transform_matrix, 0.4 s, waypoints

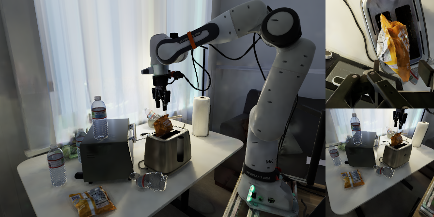R 469 26 321, -2 -2 -100, -91 42 1, 60. Camera -53 797 567, 53 -80 -26, -83 -55 0
matrix: -0.419 -0.908 -0.018 0.469 -0.908 0.419 -0.023 0.026 0.028 0.007 -1.000 0.321; gripper: 0.060

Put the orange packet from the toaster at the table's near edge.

matrix: -0.375 -0.927 0.004 0.467 -0.927 0.375 0.001 0.034 -0.003 -0.003 -1.000 0.319
